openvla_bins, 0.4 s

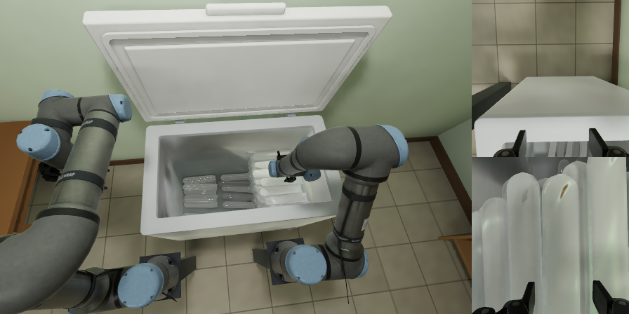R 280 109 1237, -15 55 82, -9 -84 54, 59. L -473 81 784, -5 39 92, -10 -92 38, 64. Camera 1688, 5 -38 -92

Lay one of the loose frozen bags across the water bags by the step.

125 138 143 128 128 128 170 128 128 128 128 128 128 186
